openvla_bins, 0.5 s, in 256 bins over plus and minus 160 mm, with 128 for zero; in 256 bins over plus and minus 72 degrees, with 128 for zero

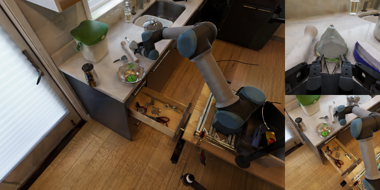R -46 -396 1307, -45 -40 80, 87 -40 29, 33. Camera 853, 0 -58 -81

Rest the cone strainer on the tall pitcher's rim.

147 118 70 160 144 95 0
